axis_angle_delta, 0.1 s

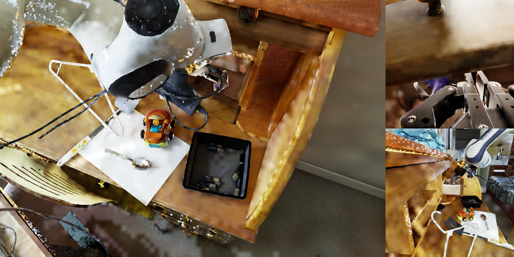R 717 -71 195, 49 10 -87, -10 99 6, 7. Camera 373 -328 700, 35 30 -89, 64 -76 -1

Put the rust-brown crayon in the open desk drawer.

position: 0.5 -0.5 -0.5; rotation: -0.47 -0.64 0.61 1.8; gripper: 0.0
